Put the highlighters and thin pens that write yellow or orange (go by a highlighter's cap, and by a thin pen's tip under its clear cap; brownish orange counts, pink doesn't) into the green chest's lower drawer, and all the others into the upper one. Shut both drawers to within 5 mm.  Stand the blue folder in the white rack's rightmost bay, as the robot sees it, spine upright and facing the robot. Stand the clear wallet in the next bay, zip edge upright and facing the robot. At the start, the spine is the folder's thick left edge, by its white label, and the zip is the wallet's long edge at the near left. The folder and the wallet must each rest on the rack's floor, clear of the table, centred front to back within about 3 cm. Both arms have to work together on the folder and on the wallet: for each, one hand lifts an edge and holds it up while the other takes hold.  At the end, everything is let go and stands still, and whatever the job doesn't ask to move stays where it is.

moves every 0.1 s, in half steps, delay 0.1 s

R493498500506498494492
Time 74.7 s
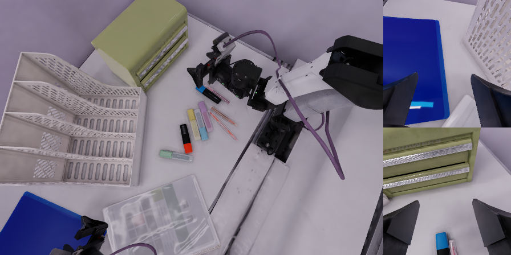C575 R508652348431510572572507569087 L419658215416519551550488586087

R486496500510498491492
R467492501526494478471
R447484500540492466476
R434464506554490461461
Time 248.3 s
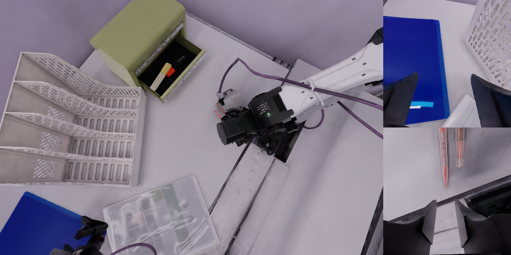C575 R543669286487597519584500555031 L419658215416519551550488586087

R508500504
R505502504
R502502503
hold
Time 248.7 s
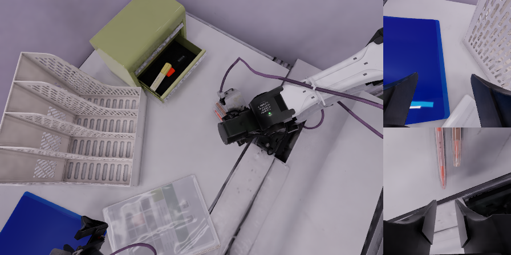C575 R544669286488597520584499555031 L419658215416519551550488586087

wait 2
R497504502
R493510504
R490514507
R487518506
R482518505
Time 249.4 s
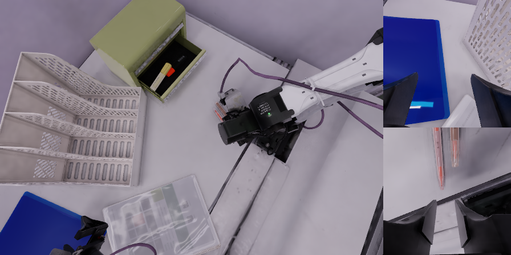C575 R545670286489597520584498554031 L419658215416519551550488586087

R480518506
R478518507
R480514506
R482516505
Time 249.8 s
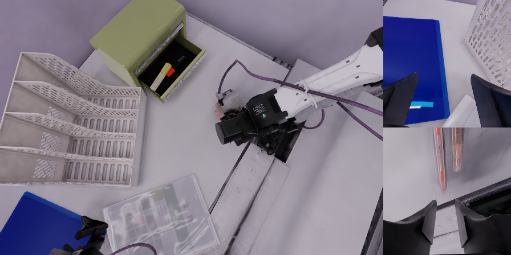C575 R543672287490597520584498554031 L419658215416519551550488586087

R485518506
R487520506
R487520506
R487520506
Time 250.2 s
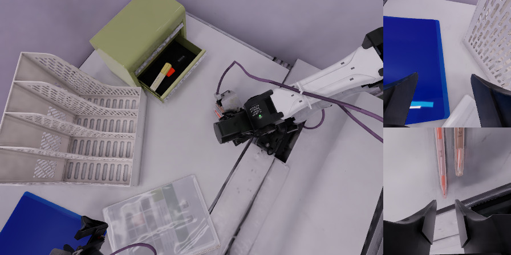C575 R543674287490597520584498554031 L419658215416519551550488586087

R486518507
R487520506
R485520506
R487520506
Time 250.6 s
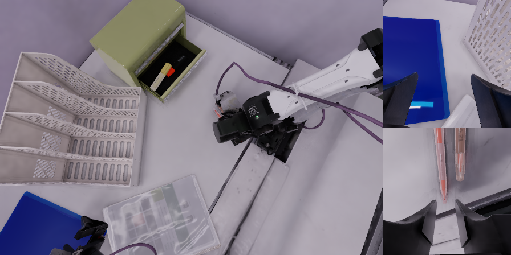C575 R542677288490597520584498554031 L419658215416519551550488586087

R487520506
R486518507
R486520505
R488520503
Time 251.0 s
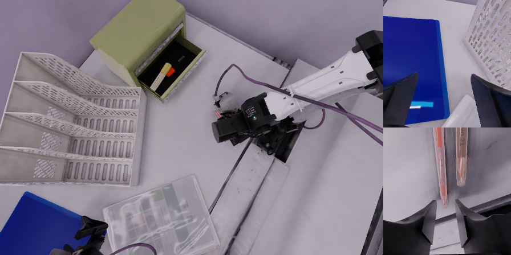C575 R542679288490597520584498554031 L419658215416519551550488586087

R489520502
R489518502
R500500500500500500500
hold
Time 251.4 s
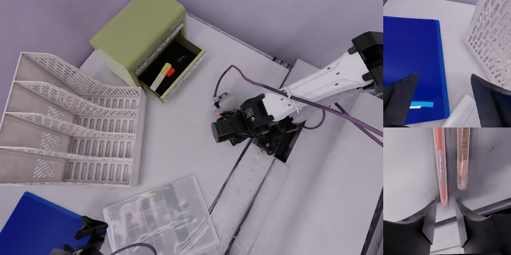C575 R542681288490597520584498554031 L419658215416519551550488586087

hold
hold
R499500503500500500470
R499500503500500500470
R500500500500500500482
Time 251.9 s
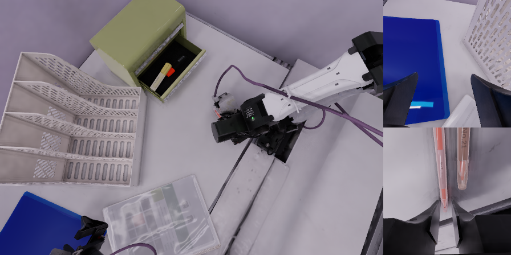C575 R542681288490597520584498555015 L419658215416519551550488586087

R500500500500500500491
R500500500500500500491
R498500501500500500491
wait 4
R500490500
R500480500
R496454501
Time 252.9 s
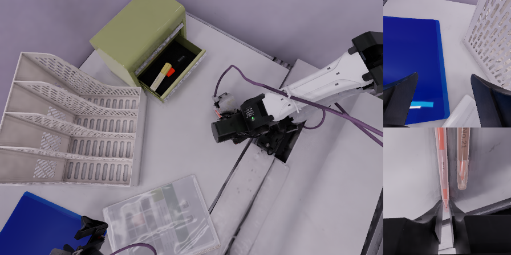C575 R542681288490597520584497555011 L419658215416519551550488586087

R488428501
R453410520497518507491
R429408541496536508491
R414414563494550506491
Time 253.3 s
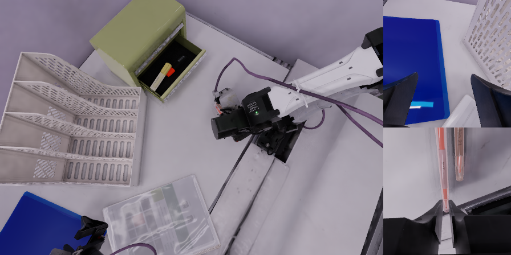C575 R539672290489597521587499550011 L419658215416519551550488586087

R411424565492552503491
R407428563492550503491
R403428563491552504491
R397432565490554507491
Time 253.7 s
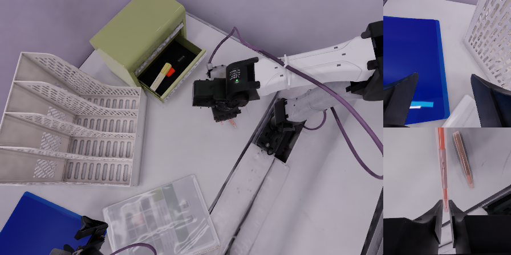C575 R525661302493597522597501523011 L419658215416519551550488586087

R396438568490558507491
R394450569490562507491
R394456569488566508491
R391466571488568508491
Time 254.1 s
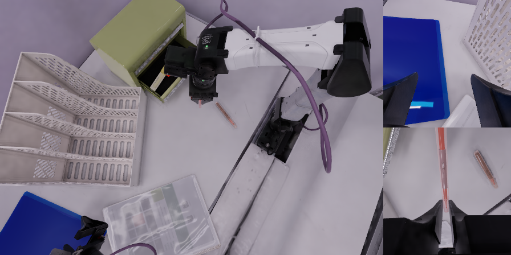C575 R508652314497598520600505494011 L419658215416519551550488586087

R390472572488570508491
R388476573488572508491
R389480575488574508491
R412498559489562505491
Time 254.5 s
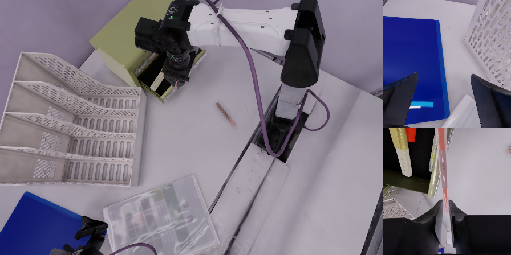C575 R489649327499598518592508461011 L419658215416519551550488586087

R437516543491550504491
R469540518491532501491
R483552507494520502491
R483556504496510505491
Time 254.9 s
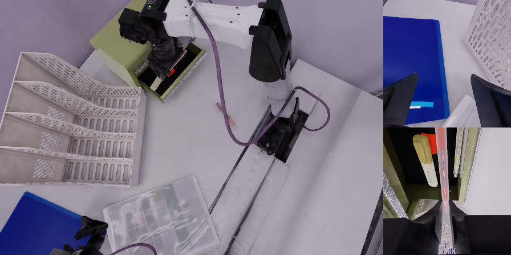C575 R480653334502599515580507441011 L419658215416519551550488586087

R486568505496506505491
R483562507497504507491
R480556509499504506491
R478546507499504506491
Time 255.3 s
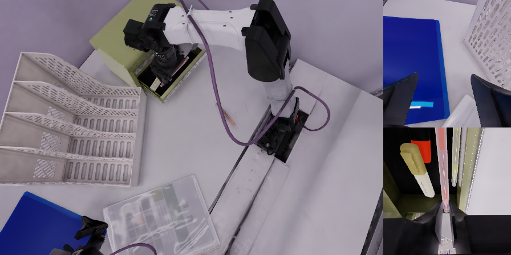C575 R480661334504599514579505439011 L419658215416519551550488586087

R480538506499502506491
R486530505
R488522503
R489516502498502504514
